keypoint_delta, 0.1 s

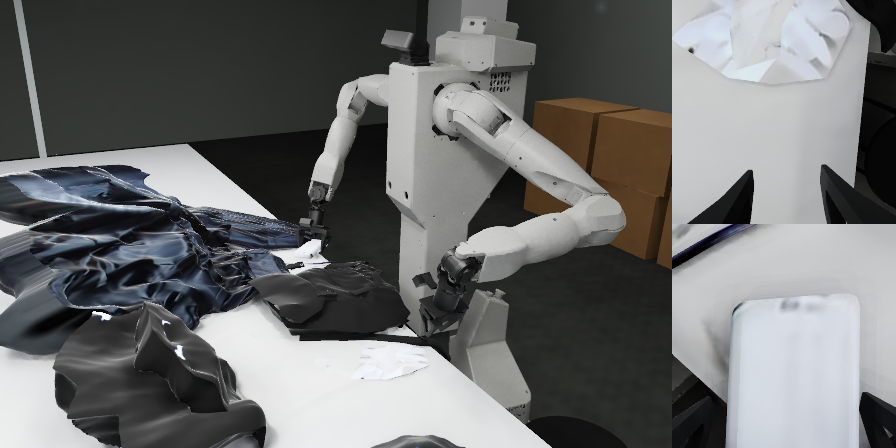R -97 908 2217, -16 89 -42, -93 1 37, 89. L 241 761 1333, -17 94 28, 86 0 51, 42. Camera 927, 0 34 94, 100 0 0

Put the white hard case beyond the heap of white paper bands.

R500500500504500498496500501 L500500501503499504495499500
